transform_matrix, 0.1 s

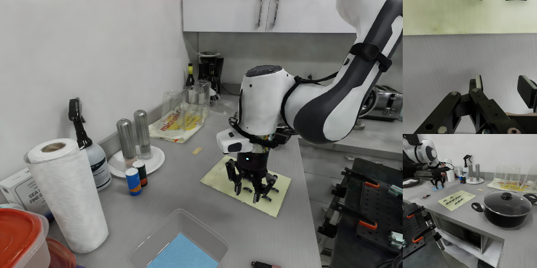R 412 252 88, -1 -1 -100, -100 -7 1, 48. Camera 259 645 495, 56 -69 -47, -77 -63 1
matrix: 0.067 -0.998 -0.012 0.412 -0.998 -0.067 -0.015 0.252 0.014 0.013 -1.000 0.088; gripper: 0.048

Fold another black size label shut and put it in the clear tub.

matrix: 0.078 -0.997 0.004 0.396 -0.997 -0.078 0.002 0.200 -0.002 -0.004 -1.000 0.085
